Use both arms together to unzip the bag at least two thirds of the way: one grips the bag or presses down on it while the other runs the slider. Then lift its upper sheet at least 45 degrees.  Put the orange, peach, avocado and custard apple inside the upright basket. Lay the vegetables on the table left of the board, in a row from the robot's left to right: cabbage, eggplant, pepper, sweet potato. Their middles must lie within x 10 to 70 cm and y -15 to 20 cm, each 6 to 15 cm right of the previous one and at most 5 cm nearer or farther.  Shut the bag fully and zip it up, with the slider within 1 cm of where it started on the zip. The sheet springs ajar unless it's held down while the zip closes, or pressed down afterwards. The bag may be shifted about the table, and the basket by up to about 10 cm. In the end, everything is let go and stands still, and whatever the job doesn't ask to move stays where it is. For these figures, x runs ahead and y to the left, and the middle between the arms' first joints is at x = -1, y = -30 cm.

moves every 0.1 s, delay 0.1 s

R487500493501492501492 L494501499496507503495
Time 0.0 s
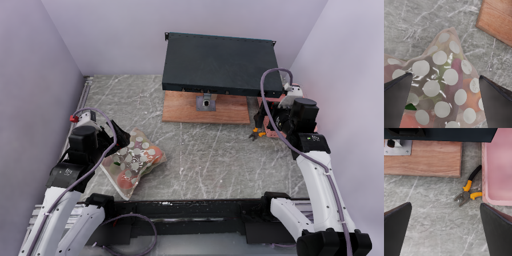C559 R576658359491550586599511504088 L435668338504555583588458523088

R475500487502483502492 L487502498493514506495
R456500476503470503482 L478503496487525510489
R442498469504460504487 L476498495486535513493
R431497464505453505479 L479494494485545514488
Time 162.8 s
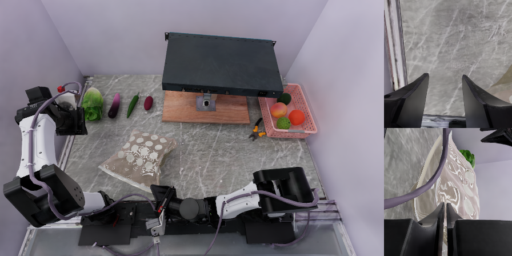C559 R469682296407516531496407536003 L395673349498588548600499505044

R507495506501503504498
R507496505501502503498
R505497504501502503498
R503496503
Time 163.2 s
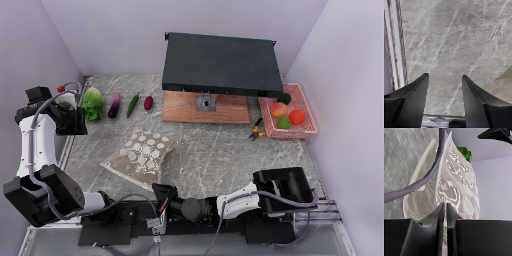C559 R470681297407515533498406535003 L395673349498588548600499505044

R501495502
R500498501
hold
hold
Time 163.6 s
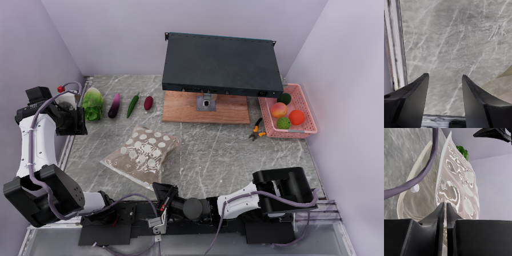C559 R470680298407512535501406535003 L395673349498588548600499505044

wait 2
R500506500
R500510500
R500510499499500499528
R500509499499499499529
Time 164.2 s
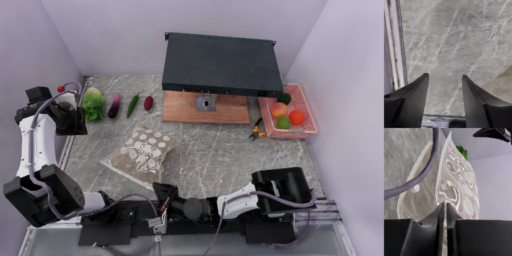C559 R471681298407512535501406534004 L395673349498588548600499505044

R500503499499499500524
hold
R499501498
R499501498
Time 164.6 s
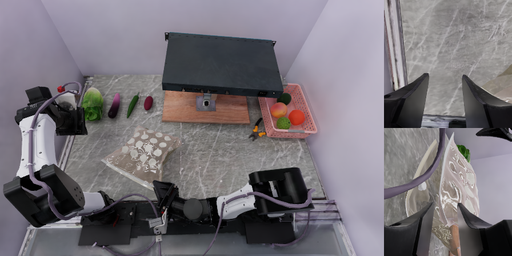C559 R471682298407513535500406534030 L395673349498588548600499505044

R499501499
R499502499
R499502499
R515500493
R530498488
R544489484
R546472482499501503500
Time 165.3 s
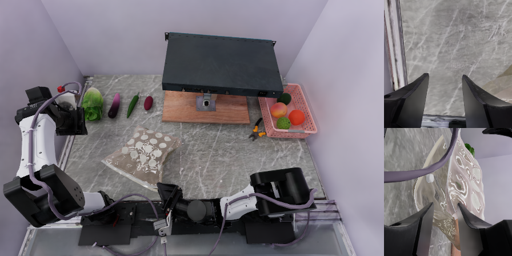C559 R476685296407516533496406534030 L395673349498588548600499505044

R535453491498503504492 L515497491498500500500
R526447499497504502492 L530494482496500500500
R506456524487503498489 L554490467494501500500
R488464544477501495495 L570485454492502499500
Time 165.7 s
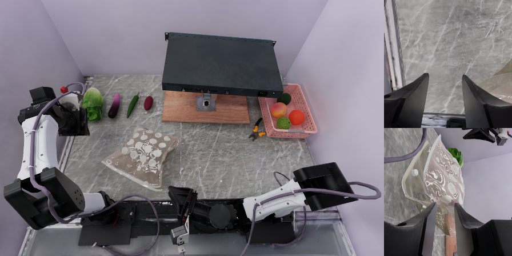C559 R486669291405508530504407537022 L400673347499589546600500503044

R476481562466500490489 L574486445492504498500
R474498565458496486492 L572490441492505497500
R476512555450492486490 L567497439492507496500
R478521549445490488495 L565500440493509495500
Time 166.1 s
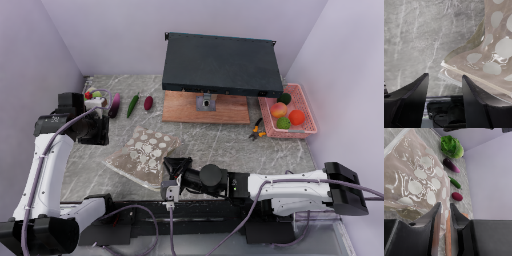C559 R480657315408517535509421560010 L424667334505589545600499490044

R481525540444491492491 L560501443494510493500
R483522533445492496500 L555501446495511492500
R485520524448492499500 L549505450495510492500
R486516520451492501500 L545508453495510492500
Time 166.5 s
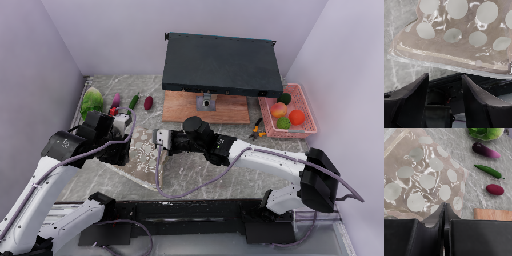C559 R474664335409536521504458591000 L446666318521589540595491469044

R489511514458492501500 L537516461495507496500
R492507509463492502500 L529522469496505500500
R496499499475493502500 L517517485498499502500
R498494493484494502500 L509509498500495501500
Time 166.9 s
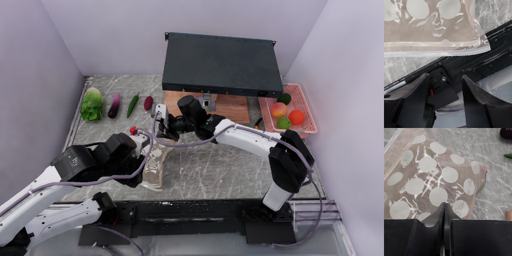C559 R471670343409540503502496600000 L458671303530590530587486453044

R500490491492496501500 L504501508502492499500
R499488494496497501500 L503499509502494499500
R500488497498498501500 L503500507502496500500
R500489498 L502500506502497500500
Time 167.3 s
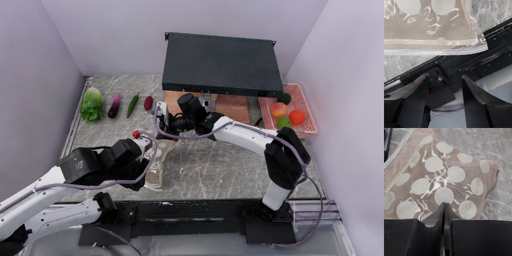C559 R471671342408540497499505600000 L459672302529590531589486456044

R500490499 L502500506
R501493500 L501500504
R501496500 L501500502
R501498501
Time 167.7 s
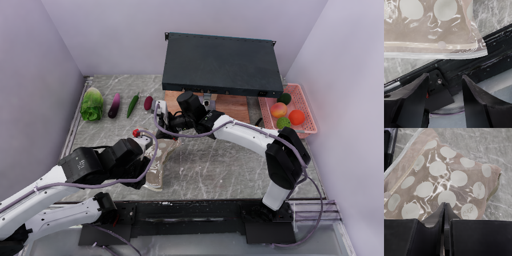C559 R470669341408539495497506600000 L459672303529590533590487458044

R501498502
R501498502
R501498502
R500498501
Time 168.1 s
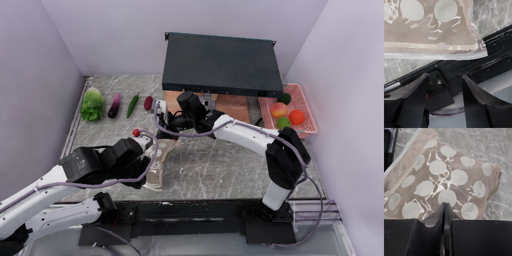C559 R470669341408539495497507600000 L459672304529590533590487458044

R500498501
R500498500
R500498500
R500498500
R500498500
R495509499
R490520497
R488529497
R489540495
R492545495497500497500
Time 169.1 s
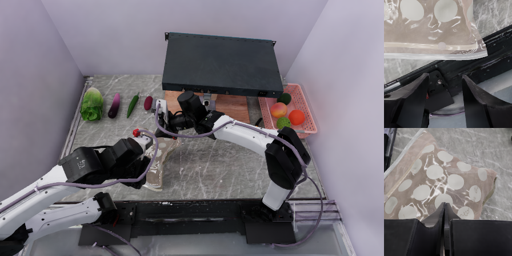C559 R469668342407536496497504600000 L459672304529590533590487458044

R494544495497501496500
R496533496498501496500 L499513499
R497525496498501497500 L498527499
R497522496498500497500 L497539499
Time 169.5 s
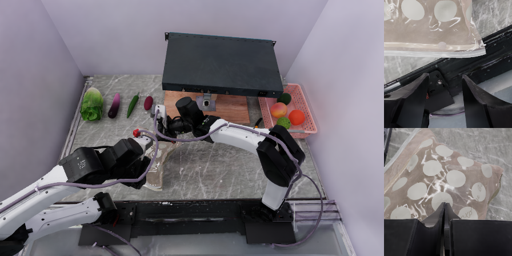C559 R468675342407537496498504600000 L459674303528590533590488458044

R498522496498500497500 L499540500
R499524495497500496500 L503535503502499496500
R499524495497500496500 L506531505503500495500
R500523495497500496500 L508525506503500495493
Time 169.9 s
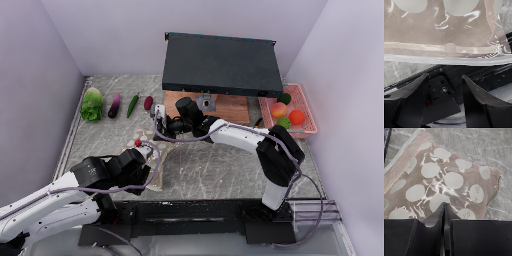C559 R467675342407536496497504600000 L456688302525592531591490459044

R501517495498500496500 L509520507503500495493
R502511498498501497500 L509509506503500495495
R503510499498501497500 L508503506502500496500
R503509499498501497500 L507498505502501496500
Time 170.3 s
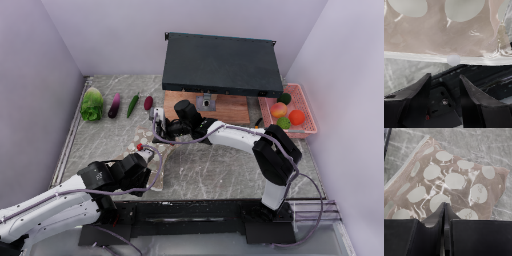C559 R466678341407536495497504600000 L456695302525591532591489459038

R503509499498501497500 L505497503501501497500
R503509499498501497500 L504498502
R503509499498501497500 L503498501
R503509499498501497500 L503499501
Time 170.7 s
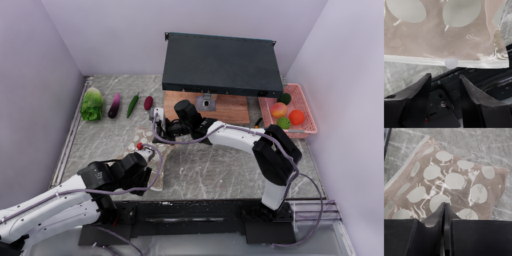C559 R466678341407536495497504600000 L457695303527591532591487460038

R503509499498501497500 L502499501
R503508499498501497500
R503508499498501497500
R503508499498501497500
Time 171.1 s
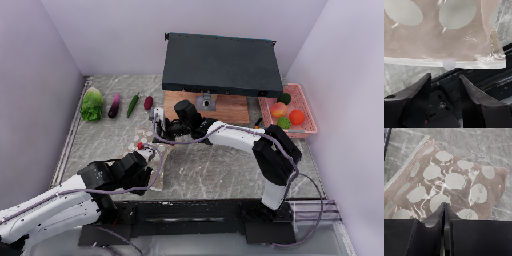C559 R466678341407536495497505600000 L458695303528590532590486459038

R503508499498500497500
R503507499
R502506499
R502506499
R502506499
R502506499
R502506499
R502506499
R502506499
R502506499
R502506499
R502506499
R502506499 L501499500500498500489
R502506499 L503499501500498500489
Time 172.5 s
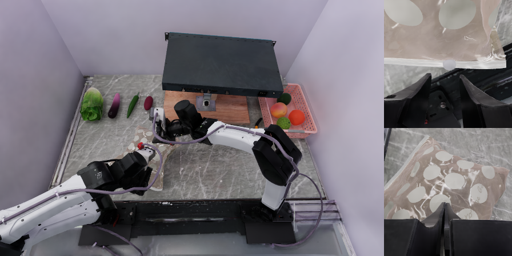C559 R466678341407536495497505600000 L458695303528590532590487458036

R502506499 L503499501500498500465
R502506499 L503499501501498500473
R502506499 L502498501501498500483
R502506499 L502499501501498500488
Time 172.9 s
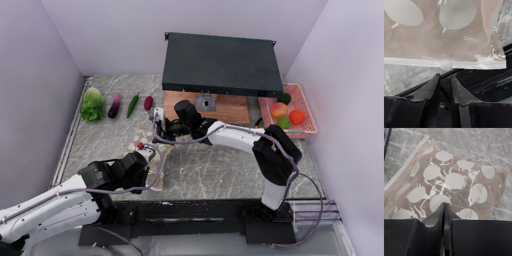C559 R466678341407536495497505600000 L458695303528590532590487459013

R502506499 L502499502501498500488
R502506499 L502499502501498500488
R502506499 L490500506
R502506499 L479502511
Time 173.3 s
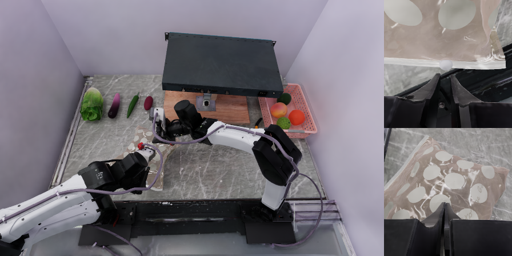C559 R466678341407536495497505600000 L458695303528590533590487460013

R502506500 L469503515
R502506499 L463505516
R502506497 L465505515501504500490
R502506497 L467505513501507500490
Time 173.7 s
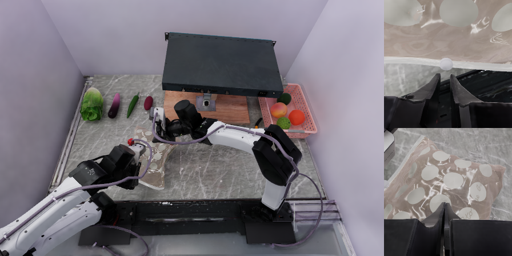C559 R466678342407536497498504600000 L449695308526591534593486466014

R503506496498499498500 L469506513501508500490
R503506496498499498500 L470506513502509499490
R503506496498499498500 L469506514502510499490
R503507496498499498500 L467506516502510499490
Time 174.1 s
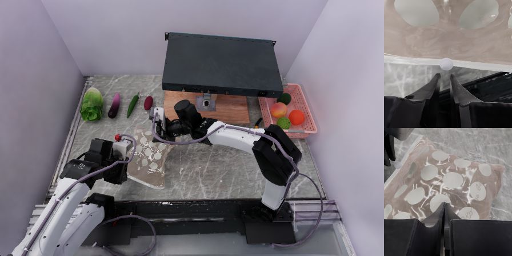C559 R466678342407536497498503600000 L437697312524591535594487469014

R503507496498499498500 L466506518502511499490
R503506496498499498500 L465505519503511499490
R504506498498499498500 L466502521505511498490
R504506498498499498500 L467502521506511498490
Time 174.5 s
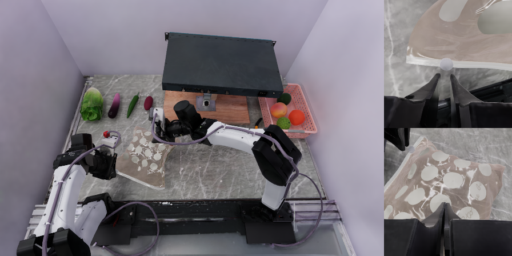C559 R466678341407536497498503600000 L425700317524592531594486470014

R504506498498499498500 L476502517505511498490
R503506497498499498500 L484501514505510498490
R503506497498499498500 L494499510505510498490
R504507499498500497500 L497499508505507499490
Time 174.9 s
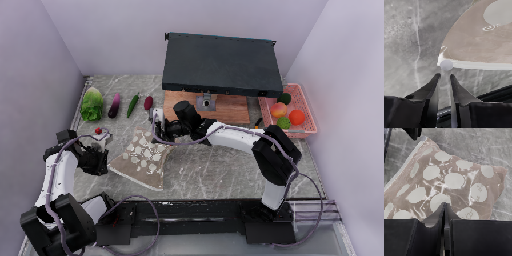C559 R466678340407536495496504600000 L417701320526592530593485466014

R504507500498501497500 L498499506505505499490
R504507501498501497500 L499499505504504499490
R504507501498501497500 L499499505504504499490
R504506501499501497500 L499499505504504499490
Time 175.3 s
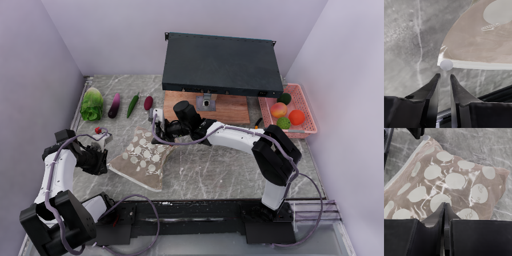C559 R466678340407536495496504600000 L416701321527591531592485464014

R504506501 L499499505504503499490
R504506502 L500499504503502500490
R504506503 L500499503
R504506503 L501499503
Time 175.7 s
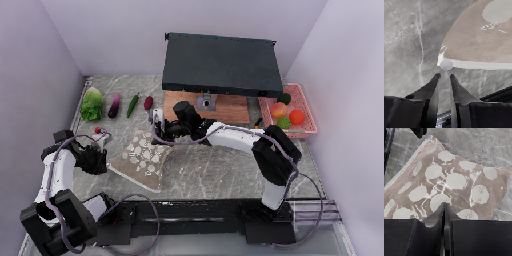C559 R466678339407536494495505600000 L416701321528590532591485461014

R504506503499502498500 L500499503
R504506503 L500499503
R504506503 L501499502
R504506503 L501499502
R504506503 L501499502
R504506503 L500499502
R504506503
R504506503
R504506503 L500500501501500500523
R504506503 L500500501501500500523
R503506503 L500500501500500499521
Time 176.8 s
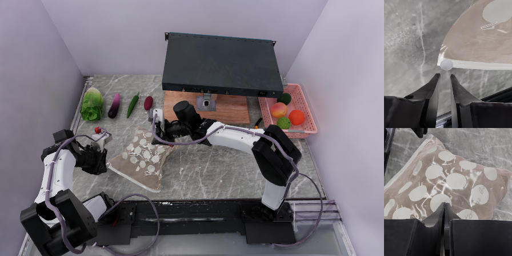C559 R466678339407536494495505600000 L415700323527590534591487461024

R503506503 L504501494497500498500
R504506503 L506502490495500497500
R504506503 L506502490495500497500
R503506503 L505502490495500497500
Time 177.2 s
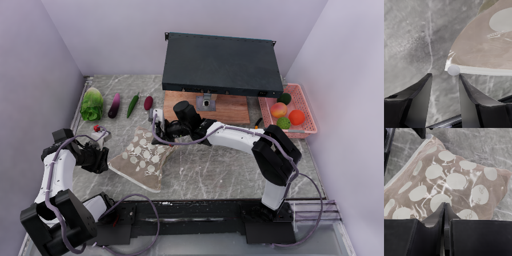C559 R466678339407536494495505600000 L415700325527589537591489460035

R503506503 L505502491496500498500
R504506503 L504501493497500498500
R504506503 L502487495
R504506503 L500472496
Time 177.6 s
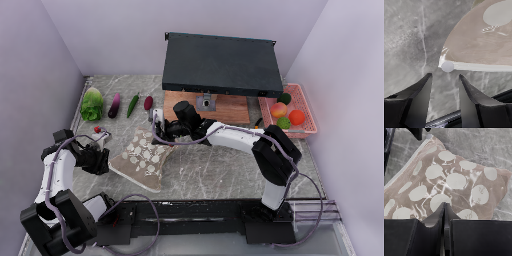C559 R466678339407536494495505600000 L416700322528590533591486460035

R503494503 L498455498
R503481503 L497445499
R504468503 L498446497
R503456503 L501451494
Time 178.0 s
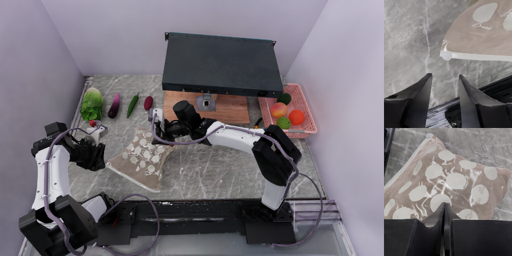C559 R466678340408538494496506600000 L415688324528590535591487460035

R507443502 L502469492
R511430502503499504500 L502484493
R517424503505498507500 L502497493497499499500
R520417506508498511500 L500499497
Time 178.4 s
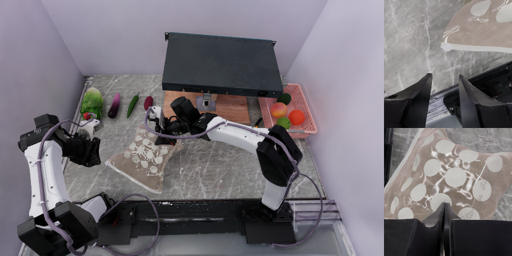C559 R470677338413549493501515599000 L416678322529590534591486460035

R511419509512497515500 L498499499
R501421508514496518500 L497499501
R491426506515494520500 L497498502
R487430506514494520500 L497498502
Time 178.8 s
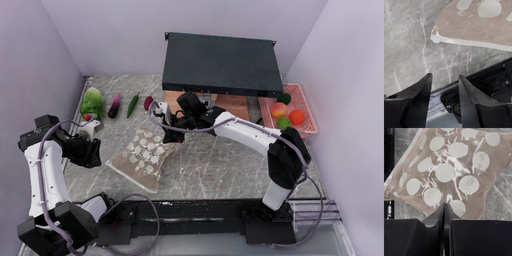C559 R477674339416554494505519598000 L416678321529590532590485460035

R486430507515494520500 L497499502
R486429508515494521500 L497499501
R487432507514495520500 L498500501
R490444506512496517500 L498500500
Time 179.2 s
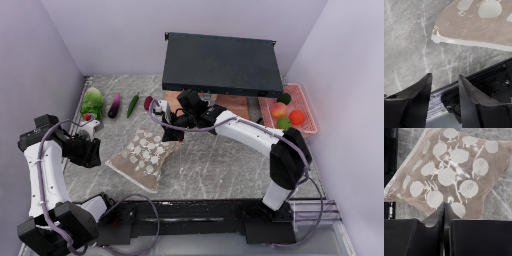C559 R476671339415552493503517598000 L416678321529590533590485460035

R492463505509497512500
R493484505505499507500
R495501504
R497507504
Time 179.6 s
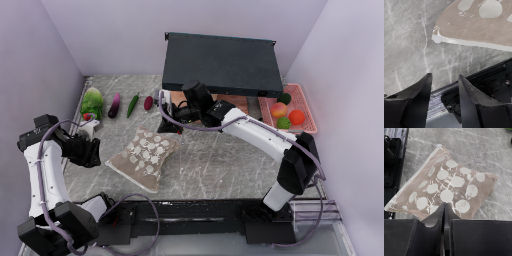C559 R474655340408538494496506600000 L416678322529590533591485460035

R499509503
R500511501498501497500
R501512501498501497500
R501512501497501497500
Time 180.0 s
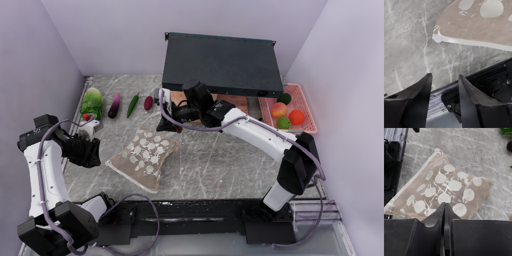C559 R473653340407537495496504600000 L416678321529590533591485461035

R501511500498501497500
R501509500498501497500
R502507500
R502505499
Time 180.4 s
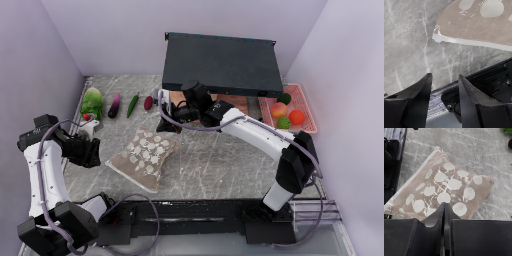C559 R473655341407537495496505600000 L416678321529590533591486461035

R502504499
R502503499
R501502499
hold
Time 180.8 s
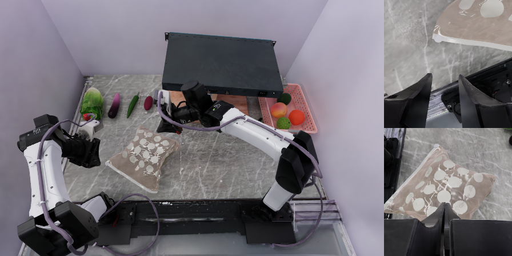C559 R474656341408539495497506600000 L416678321529590533591486461035

hold
hold
hold
R500499500500500501535
R500500500500500501535
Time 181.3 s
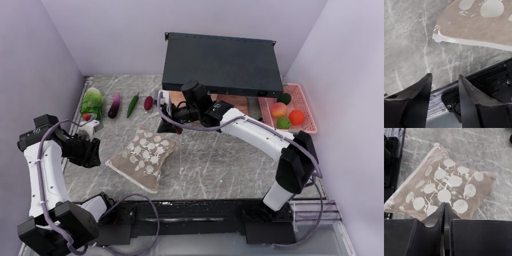C559 R474657341408539495498507600003 L416678321529590533591486461035

R500499500500500501529
R499497500
R498495501
R498495501
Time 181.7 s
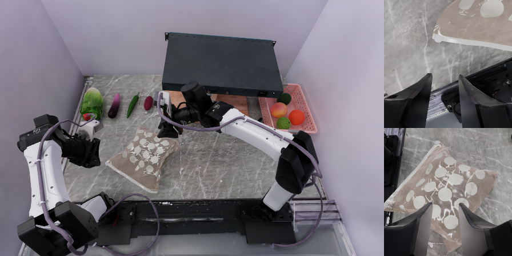C559 R474658340409540495498507600034 L416678321529590533591486461035

R499495501
R499496500
R499497500
R500497500
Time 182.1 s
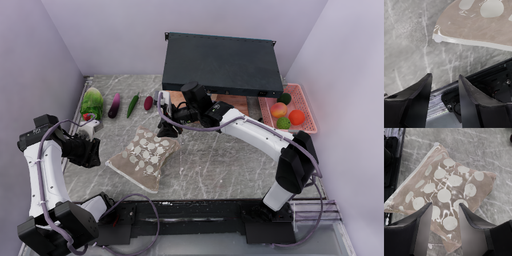C559 R474657341408539495498507600034 L416678321529590533591486461035

R500498500
hold
hold
hold
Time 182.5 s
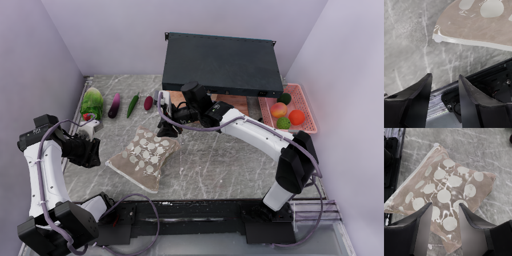C559 R474657341408539495498507600034 L416678321529590533591486461035

hold
hold
hold
hold
